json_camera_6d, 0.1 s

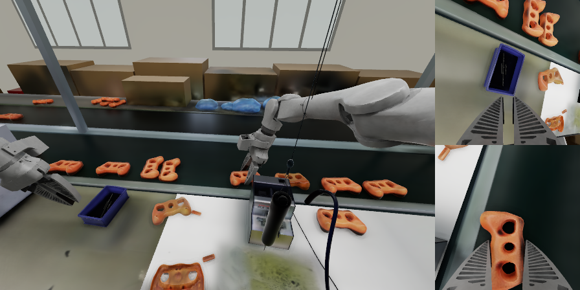R 128 144 813, -28 81 52, -12 -56 82, 68. L -453 170 549, 41 71 58, 90 -42 -12, 19. Base. Camera 579, 0 -84 -54
{"right": {"position": [0.128, 0.144, 0.813], "rotation": [-0.954, -0.166, -0.248, -0.115, -0.563, 0.818], "gripper": 0.068}, "left": {"position": [-0.453, 0.170, 0.549], "rotation": [-0.161, -0.571, 0.805, 0.900, -0.420, -0.118], "gripper": 0.019}, "base": [0.000, 0.000, 0.000]}

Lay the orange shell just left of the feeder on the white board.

{"right": {"position": [0.131, 0.136, 0.811], "rotation": [-0.955, -0.184, -0.232, -0.092, -0.560, 0.823], "gripper": 0.052}, "left": {"position": [-0.453, 0.170, 0.549], "rotation": [-0.161, -0.571, 0.805, 0.900, -0.420, -0.118], "gripper": 0.021}, "base": [0.000, 0.000, 0.000]}
